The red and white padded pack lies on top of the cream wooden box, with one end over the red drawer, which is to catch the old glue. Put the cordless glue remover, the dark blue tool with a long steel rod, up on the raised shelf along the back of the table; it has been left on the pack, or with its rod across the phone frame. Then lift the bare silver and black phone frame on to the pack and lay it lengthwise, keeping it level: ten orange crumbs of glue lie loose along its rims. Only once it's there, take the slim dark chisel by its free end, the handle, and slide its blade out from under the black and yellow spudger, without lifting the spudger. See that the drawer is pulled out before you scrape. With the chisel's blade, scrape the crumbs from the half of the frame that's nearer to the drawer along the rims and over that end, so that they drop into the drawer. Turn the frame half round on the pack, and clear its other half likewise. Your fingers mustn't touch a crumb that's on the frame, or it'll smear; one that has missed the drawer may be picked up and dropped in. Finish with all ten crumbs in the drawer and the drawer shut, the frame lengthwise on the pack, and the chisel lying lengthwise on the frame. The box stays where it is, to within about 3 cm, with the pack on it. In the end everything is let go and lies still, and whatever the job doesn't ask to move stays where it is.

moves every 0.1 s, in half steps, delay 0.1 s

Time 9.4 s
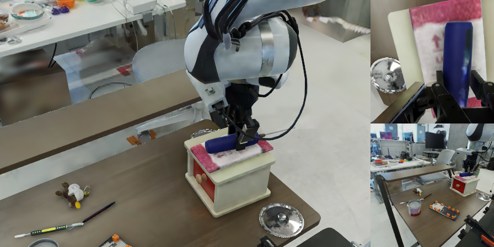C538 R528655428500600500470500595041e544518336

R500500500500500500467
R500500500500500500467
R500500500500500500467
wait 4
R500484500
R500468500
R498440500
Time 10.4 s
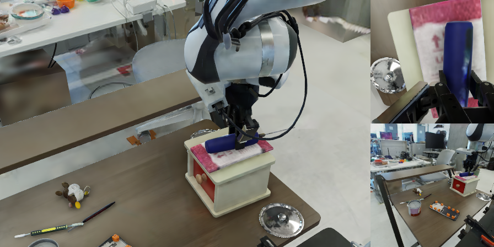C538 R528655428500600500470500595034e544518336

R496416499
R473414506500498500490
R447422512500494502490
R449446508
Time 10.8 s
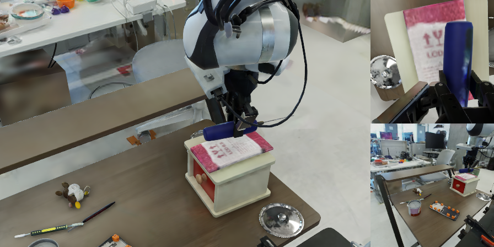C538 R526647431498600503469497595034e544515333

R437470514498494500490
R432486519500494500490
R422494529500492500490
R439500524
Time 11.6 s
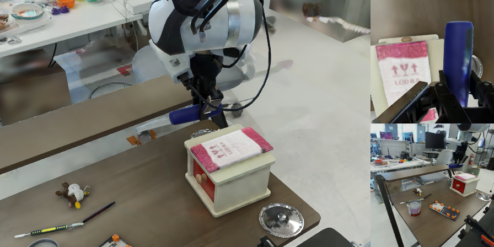C538 R508642438495600508461491592034e540518335

R435502535502496500490
R429502538502496500490
R420502543502494500490
R439502534
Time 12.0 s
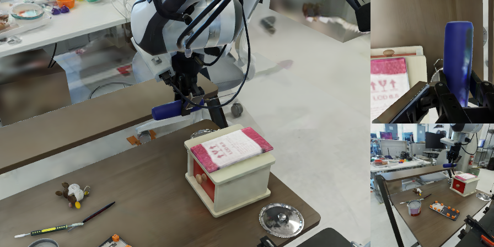C538 R496643444492599511457487590034e536523338

R435504535502496498490
R431504539502496498490
R420502543504494499490
R437502534
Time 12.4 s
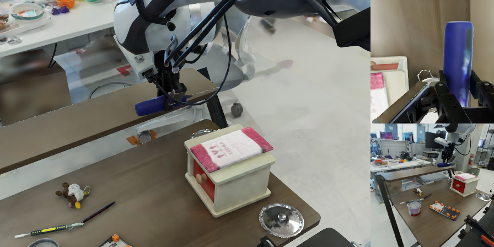C538 R486643450490599513454483587034e532529340

R433504535502496498490
R429504540504496497490
R422502545504494497490
R441502534
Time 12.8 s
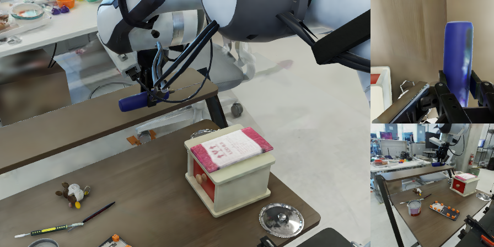C538 R476643455488598516451480585034e529536343

R444508531503496495490
R450512530503498495490
R454512528503498493490
R465520522501498494490
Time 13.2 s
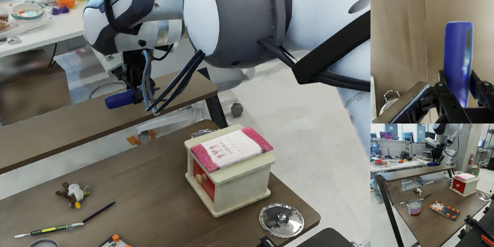C538 R468645459486597518449477583034e525543345

R478524514501500494490
R489526510499500494490
R495524505499502492490
R495514505499502492490
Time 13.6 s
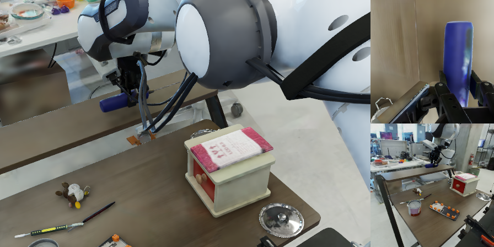C538 R465649461485597518449477583034e524549346

R496512503499502494490
R496510501499502494490
R498508500499502494490
R498510500501502494490
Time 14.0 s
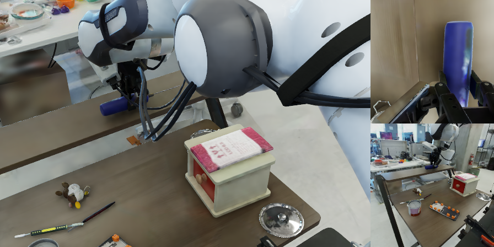C538 R465651461485597518449477583034e523552347

R498510500501502494490
R496506501501502494490
R496502503501502494490
R496498503501502494490
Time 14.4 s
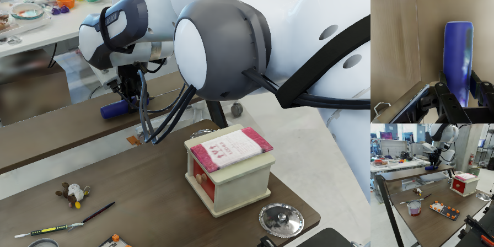C538 R465653461486597517449478583034e523553347

R496498503501502494490
R496498503501502494490
R496498501501502494490
R498498500501500494490
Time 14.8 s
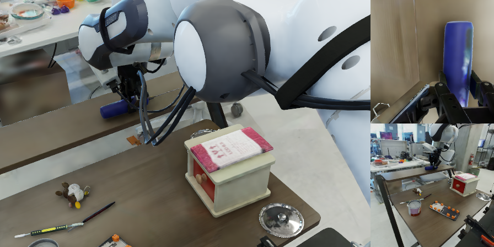C538 R464653461486597518449477583034e523553347

R500498498501500494490
hold
R504500499
R504500499
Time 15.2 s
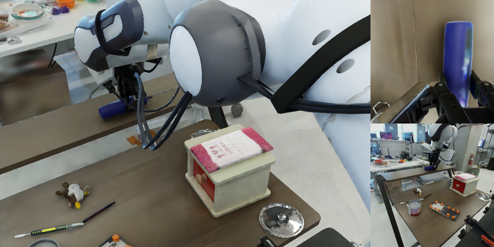C538 R464653461488598518448478583034e522554347

R504500501
hold
hold
hold
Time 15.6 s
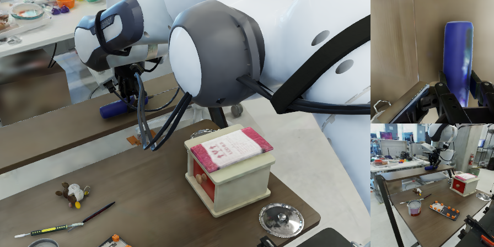C538 R464653461489598519448478583034e522554347

hold
R500500498498500500520
R500500498498500500520
R500500500500500500520
R500500500500500502513
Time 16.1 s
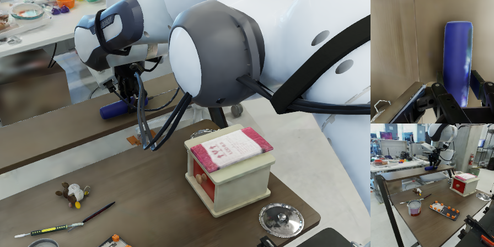C538 R464653461489598518448479583041e522554347

R500484498
R500468498
R503440495500500500500
R506416489
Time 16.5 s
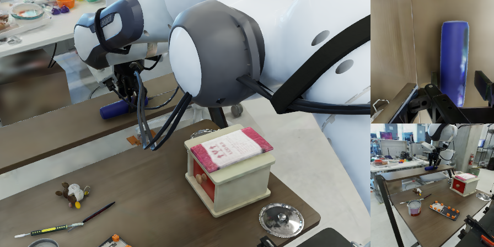C538 R464652462489598519448478583054e522554347

R526426461498502490500
R546444432497506480500
R552470421497506478500
R560492403498508476500
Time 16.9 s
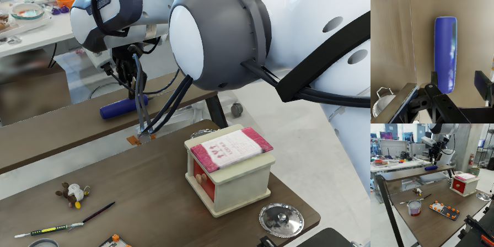C538 R466642461492598520448479583054e522546344

R566502394498508474500
R574506391502508473500
R561502409503506479500
R560504407503506481500
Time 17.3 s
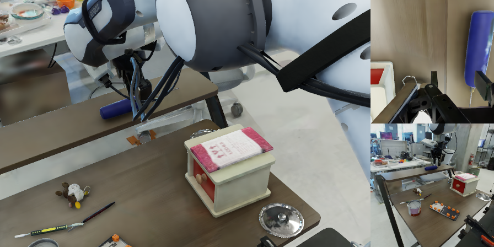C538 R473643451507598519449487585054e519537339

R564504405503506481500
R569508400505506479500
R557504412504504485500
R554506408504504485500
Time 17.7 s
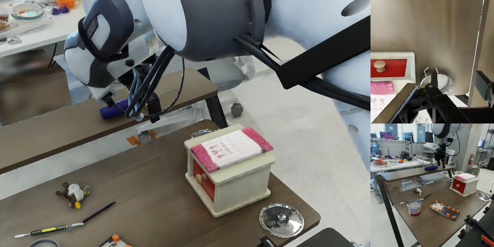C538 R480646441520596520451492587054e516530333

R558506406503506483500
R565510399505506481500
R551506413504504485500
R551514411504502487500
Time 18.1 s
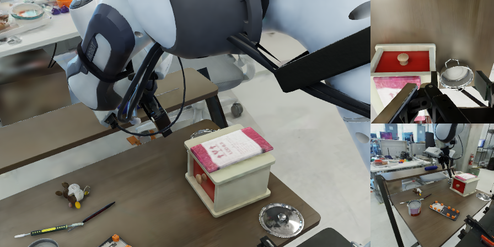C538 R487648433530593521453496588054e514526328

R553520411504504485500
R558526406504504485500
R546522420502502489500
R532532434501500496500
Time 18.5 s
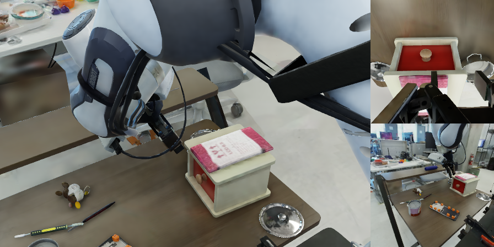C538 R495652422542588522455500589054e511524323

R522536450502500500500
R520540462
R517542469
R514542473500498502500
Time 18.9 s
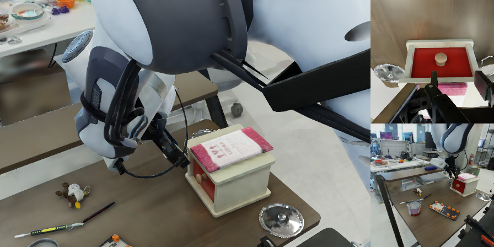C538 R497657417545587522456500590054e509524321

R511534478
R507530481
R503526483
R502524486
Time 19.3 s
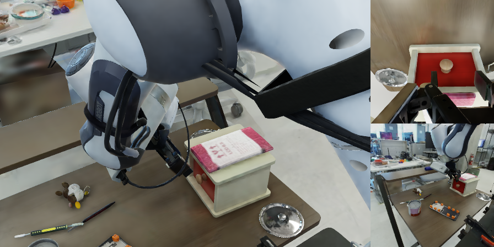C538 R499661415546586521457501590054e508526322

R502524488
R502526488
R502522489
R500516490
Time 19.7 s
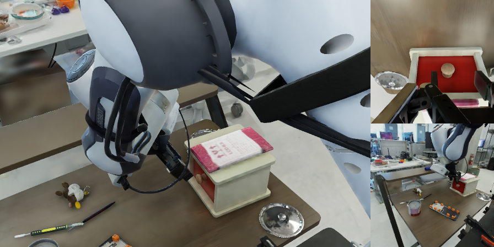C538 R499664415546586521457501590054e507527322

R501512492
R499508492
R499506492
R499506492
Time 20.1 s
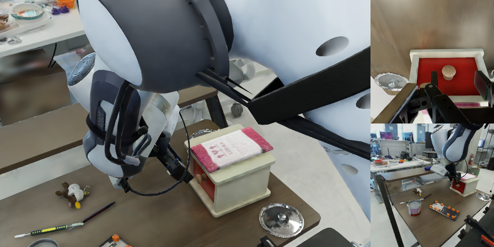C538 R499665414546586521457501590054e507528322

R502506489
R504504489
R504502489
R503500491
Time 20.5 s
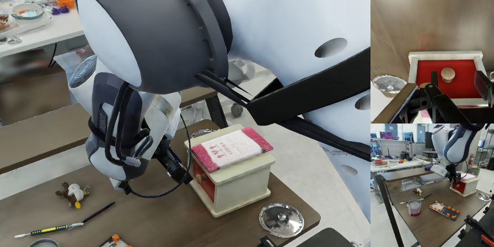C538 R499666414545587522456500590054e506528322

R501496494
R499496496
R500494498
R500494498
R500494498
R500496498
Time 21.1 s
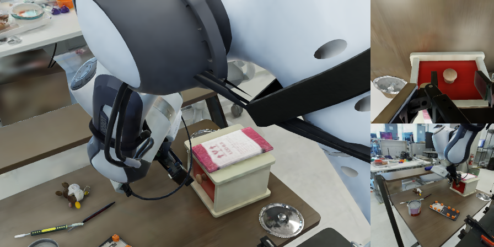C538 R499666414544587522455500589054e506528322

R500496498
hold
hold
hold
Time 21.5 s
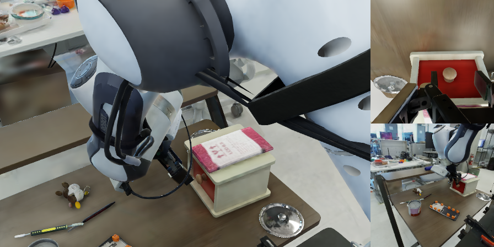C538 R499665414544587523455499590054e507527322

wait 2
R509512505500500498500
R520524509
R529536516501500496500
R534544523
R533548527503500495500
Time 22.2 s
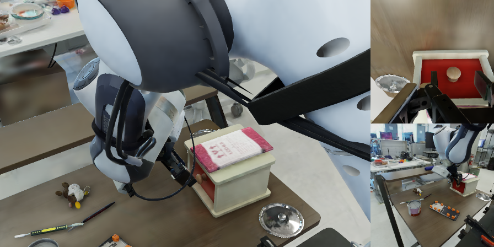C538 R501667413545587522456500590054e506528322

R522540525
R516536526
R511532529
R509530529
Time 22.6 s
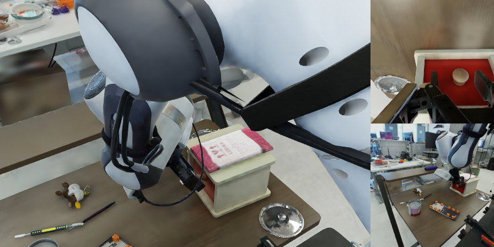C538 R505670414547586521457501590054e506530324

R511530531
R509528531
R509528531506498497500
R509528533506498497500
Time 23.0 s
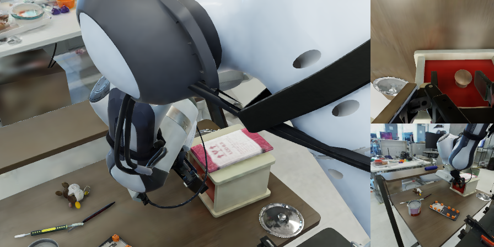C538 R508673414547586521457501590054e506531325

R505526532504496497500
R503522530
R499518531
R498516529
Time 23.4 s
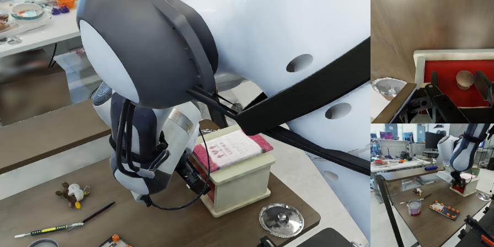C538 R509674415547586521457501590054e505533325

R498516529
R498516527
R500516524
R499514516
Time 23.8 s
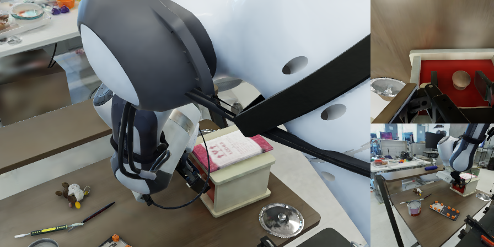C538 R509674416547585522456501590054e505533326

R497508509
R496502503
R496498499
R497496496
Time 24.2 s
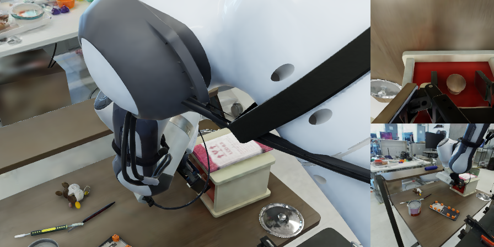C538 R509677419547585524455500589054e505536327

R499496494
R499496494
R499496494
R501496494
R501496494
R501496496
R501496496
R501496496
R501496496
R501496494
R503498493
R503498493
R503498495
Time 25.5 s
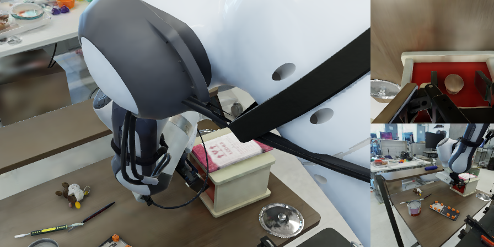C538 R508676419547585524455500589054e505536327

R503498495
R502500498500502500460
R502500498500502500460
R500500500500500500460
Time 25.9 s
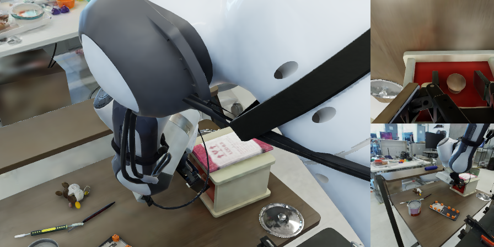C538 R508676418547585523456500590046e505536327

R500500500500500500460
R500500500500500500468
R500500500500500500476
R500500500500500500476
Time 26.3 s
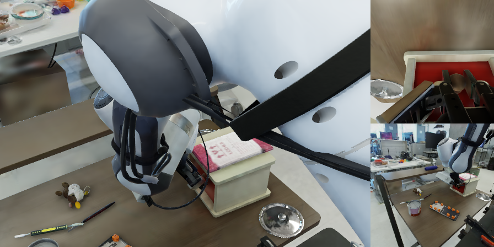C538 R509676418547585523456500590025e505535327

R500500500500500500476
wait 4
R487500494
R476498488
R458500480
R447500474
R441500471
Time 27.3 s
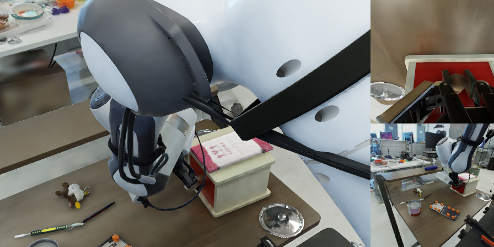C538 R506676417546586523456500590025e505535326

R441500473
R457500483
R464500488
R470500491
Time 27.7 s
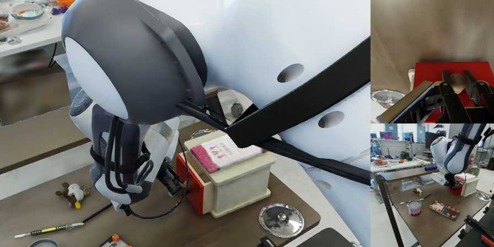C538 R498676413546586524455500589025e503535324

R470500493
R470500493
R472500492
R473500494
